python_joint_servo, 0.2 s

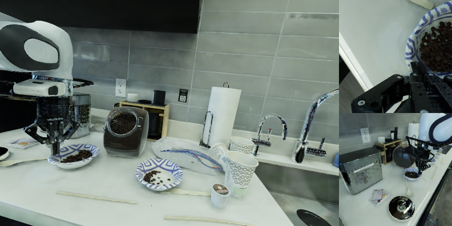R joints 34 -1 -8 -142 -2 140 120, 414 205 73, -3 -1 -100, 100 -5 -3, 5. Camera 267 -280 301, 84 51 -18, 54 -84 11
arm.servo_j([0.602, -0.017, -0.144, -2.482, -0.028, 2.445, 2.093])
arm.gripper.move(0.005)

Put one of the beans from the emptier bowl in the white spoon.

arm.servo_j([0.642, -0.039, -0.098, -2.512, -0.028, 2.477, 2.153])
arm.gripper.move(0.000)
